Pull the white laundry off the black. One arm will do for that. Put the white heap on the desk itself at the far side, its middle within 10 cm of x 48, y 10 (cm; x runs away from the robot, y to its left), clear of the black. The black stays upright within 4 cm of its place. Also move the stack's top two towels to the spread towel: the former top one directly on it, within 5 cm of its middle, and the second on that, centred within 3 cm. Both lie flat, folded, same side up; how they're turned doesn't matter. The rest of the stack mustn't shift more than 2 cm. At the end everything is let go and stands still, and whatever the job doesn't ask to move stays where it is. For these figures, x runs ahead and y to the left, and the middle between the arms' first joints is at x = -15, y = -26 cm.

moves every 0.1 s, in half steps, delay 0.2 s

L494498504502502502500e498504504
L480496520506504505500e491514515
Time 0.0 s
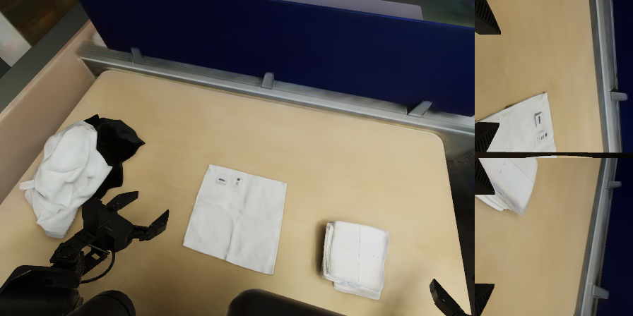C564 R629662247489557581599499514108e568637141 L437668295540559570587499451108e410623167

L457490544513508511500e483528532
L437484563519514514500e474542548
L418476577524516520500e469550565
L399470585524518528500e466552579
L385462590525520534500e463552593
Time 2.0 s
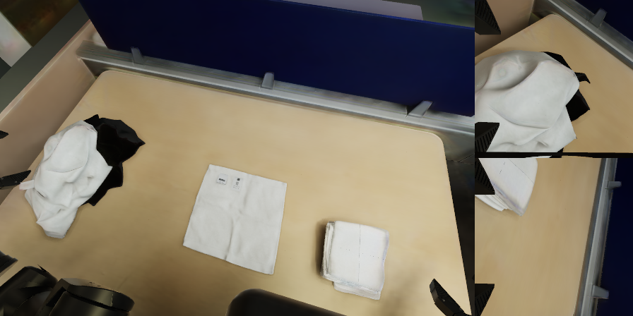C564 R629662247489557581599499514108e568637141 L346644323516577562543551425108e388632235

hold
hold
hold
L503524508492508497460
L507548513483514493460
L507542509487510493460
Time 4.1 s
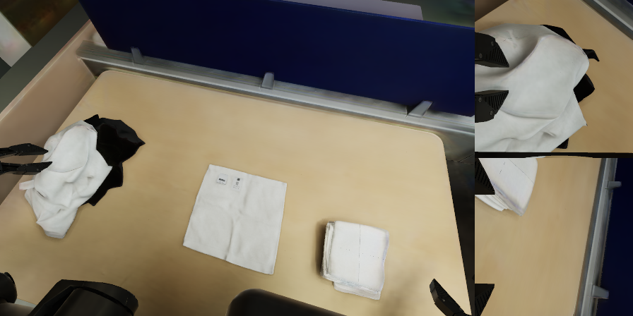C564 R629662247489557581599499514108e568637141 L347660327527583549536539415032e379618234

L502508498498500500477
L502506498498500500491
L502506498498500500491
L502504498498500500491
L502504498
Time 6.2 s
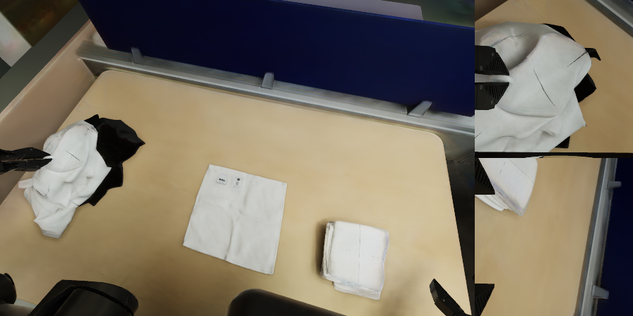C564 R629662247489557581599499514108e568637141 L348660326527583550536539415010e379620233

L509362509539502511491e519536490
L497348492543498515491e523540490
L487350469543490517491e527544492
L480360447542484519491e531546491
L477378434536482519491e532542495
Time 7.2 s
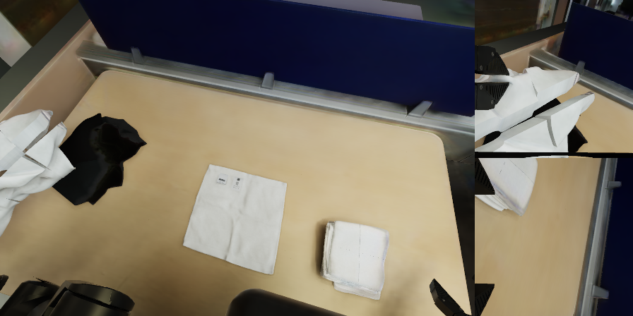C564 R629662247489557581599499514108e568637141 L345613311502554584529580448010e390637229

L498490498
L498490498
L498490498
L498490498
L498492498
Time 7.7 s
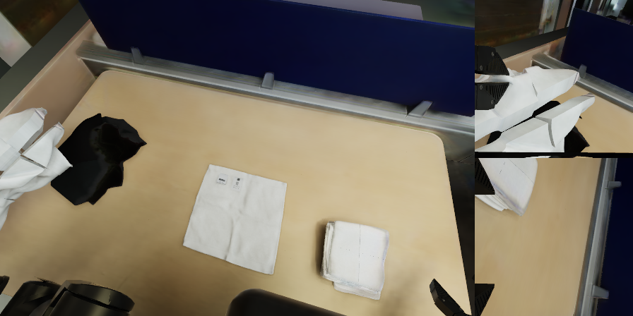C564 R629662247489557581599499514108e568637141 L345612310500552585529581450010e391637229

L498494498
hold
hold
hold
hold
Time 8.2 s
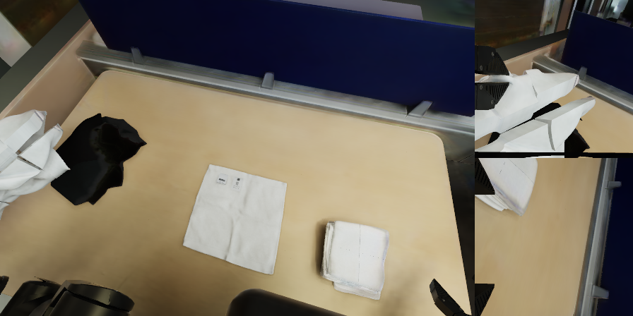C564 R629662247489557581599499514108e568637141 L345611310500552586530582451010e391637229

hold
hold
hold
hold
hold
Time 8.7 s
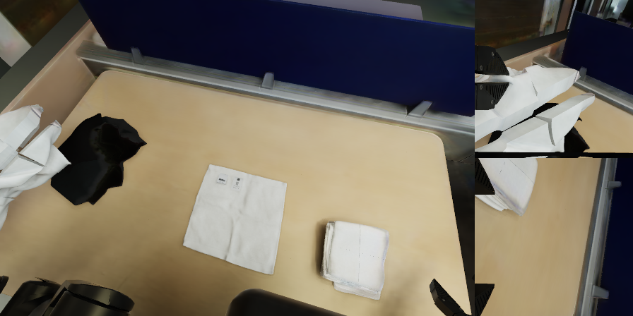C564 R629662247489557581599499514108e568637141 L345611310500551586530582451010e391637229

hold
hold
L502502506e500500502
L512504519500504498491e500500506
L525508538500506496491e501500514
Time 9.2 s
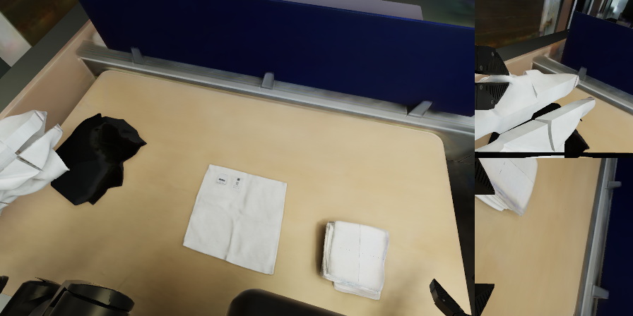C564 R629662247489557581599499514108e568637141 L345610310500551586530582451010e391637230

L537508559499508492491e504502522
L550512574499510492491e506502528
L563514587499514490491e507502534
L578516598497514488491e509500537
L589516607497514488491e512500543
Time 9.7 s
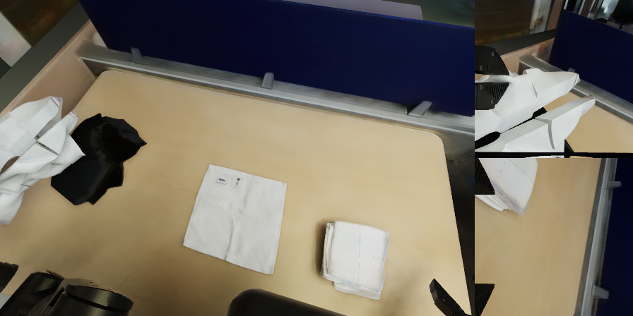C564 R629662247489557581599499514108e568637141 L355612325509550586532580450010e392637235

L603516610497516490491e514500545
L613518611497516492491e516498547
L621522610495516492491e516496549
L631522606494516495491e518494551
L637524601494514497491e518492551
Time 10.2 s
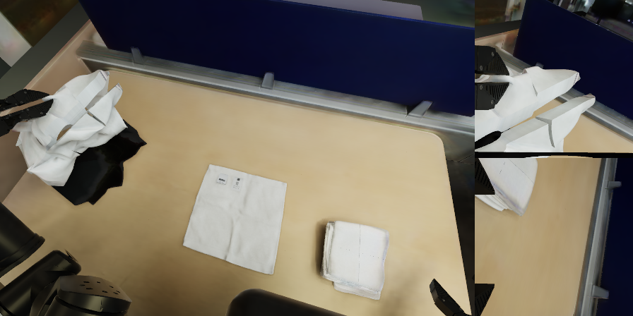C564 R629662247489557581599499514108e568637141 L377615350523550584533577445010e395637245

L640526593494514498491e520492549
L641528585494512500491e520490549
L637528575494510502491e522488546
L634532565494510504491e522488542
L627532556497510506491e519488541
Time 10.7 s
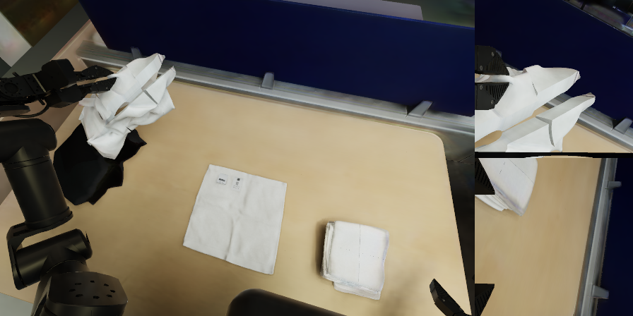C564 R629662247489557581599499514108e568637141 L413622376533553578529573438010e400635258

L618536545497508510491e519488537
L605536538497506510491e517486533
L595532530497504510491e515486531
L582530523499504512491e514488527
L570528518499504512491e514490521
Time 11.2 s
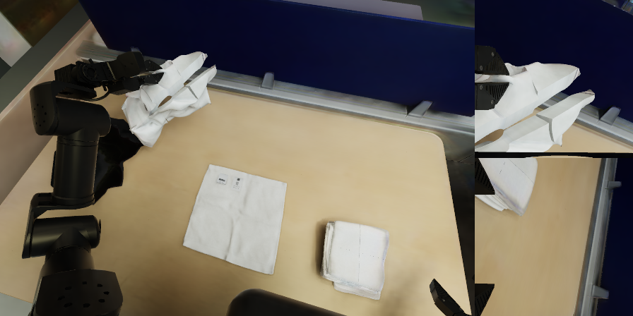C564 R629662247489557581599499514108e568637141 L440630388533558575521573435010e404632266

L557526513499502510491e509492517
L543520511501500508491e507492513
L531516506500502506491e505496508
L518508503e502498504
L506502502e502500502
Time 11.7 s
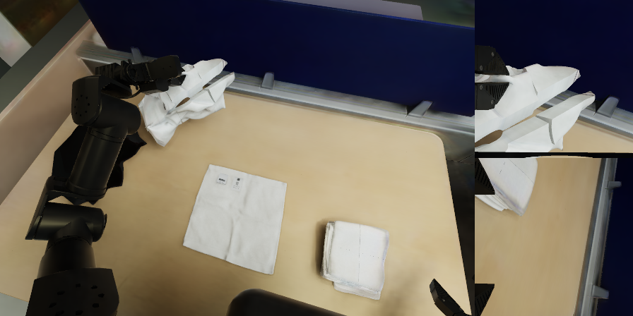C564 R629662247489557581599499514108e568637141 L453636391529560574515574434010e407629271

hold
hold
hold
hold
hold
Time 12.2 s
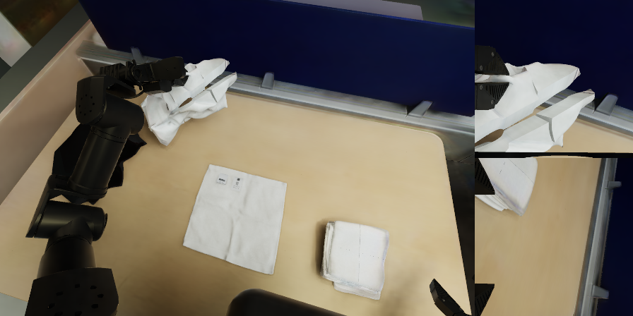C564 R629662247489557581599499514108e568637141 L454636391529560574514574434010e407629271

hold
hold
hold
hold
L502520500
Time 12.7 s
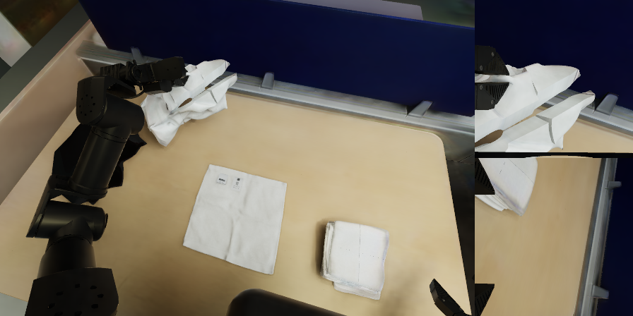C564 R629662247489557581599499514108e568637141 L454636391529560574514574434010e407630271

L502538500
L500548498496500500491
L498528500
L500520500
L502522500
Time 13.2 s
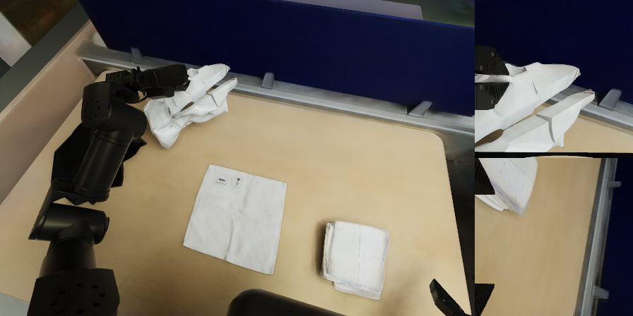C564 R629662247489557581599499514108e568637141 L454642391529561574514573434010e407631270

L502526498
L500522498496500500491
L500518498
L502516500
L502514500
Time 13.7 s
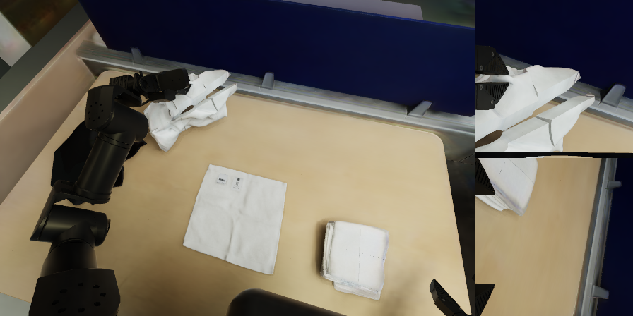C564 R629662247489557581599499514108e568637141 L454646391529562573514573433010e408632269

L502518498
L502518498
L502514498
L500510498
L500508498
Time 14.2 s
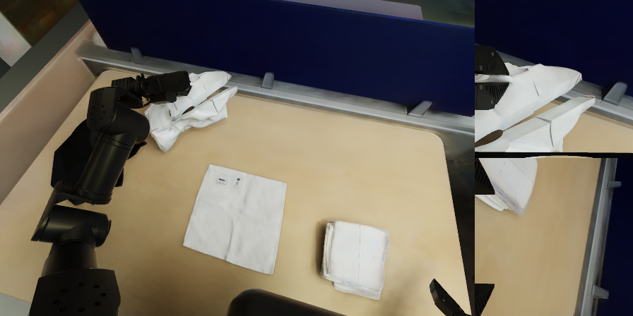C564 R629662247489557581599499514108e568637141 L454648392529561573514573433010e408633269

L500508498
L500508498
L500506498
L500506500
hold
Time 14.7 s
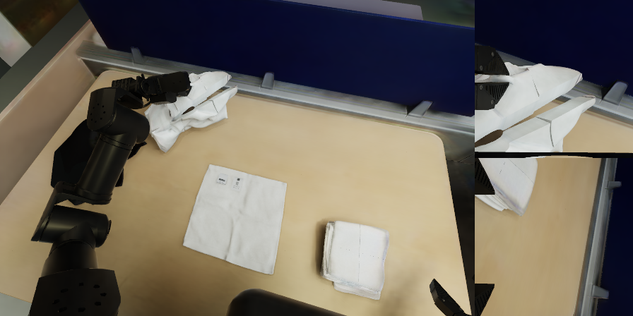C564 R629662247489557581599499514108e568637141 L454648392529562573514573433010e408633269

hold
hold
hold
hold
hold
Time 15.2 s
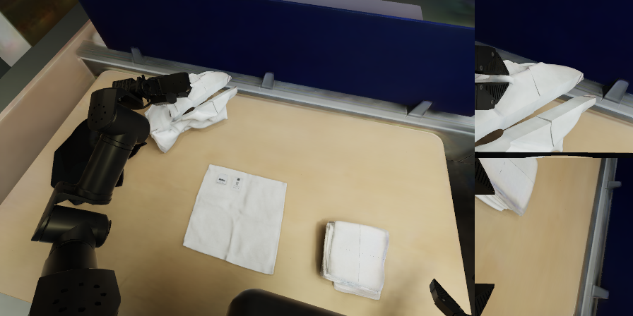C564 R629662247489557581599499514108e568637141 L454649391529562573514572433010e408633269

L500498500500500500528
L500498500500500500528
L500498500500500500524
L500500500500500500510
hold
hold
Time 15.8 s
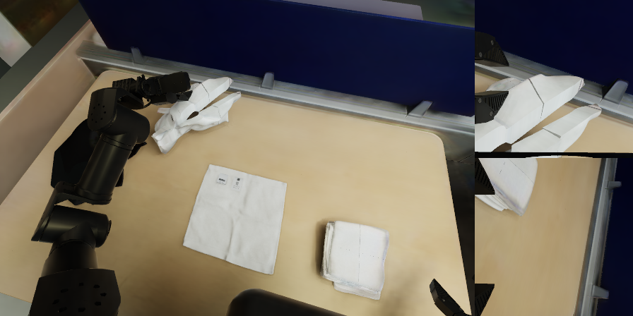C564 R629662247489557581599499514108e568637141 L454649392529562573514573433036e408633269

hold
hold
L487466469500500500525
L475432438500500500525
L466410427502498500540
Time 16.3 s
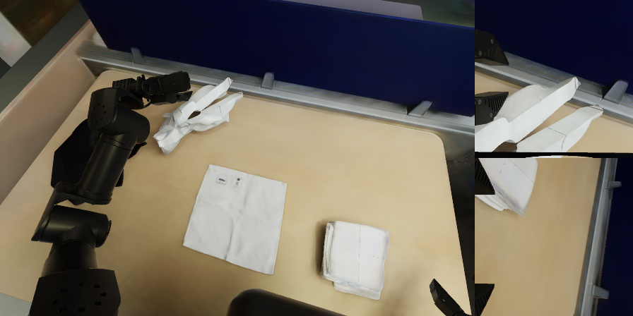C564 R629662247489557581599499514108e568637141 L454648389529563572514572432042e406632267

L468414424502500500531
L482448455502500500521
L491482489502500500509
hold
hold
